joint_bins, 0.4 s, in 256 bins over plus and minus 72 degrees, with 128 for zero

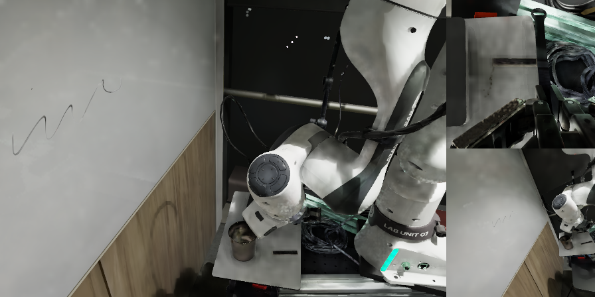R joints -16 -7 43 -169 -32 134 -37, 218 2 106, -17 -58 -80, -98 6 16, 11. Camera 228 593 683, 25 -80 -55, -96 -29 0

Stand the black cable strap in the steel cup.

149 109 100 134 157 118 95 1
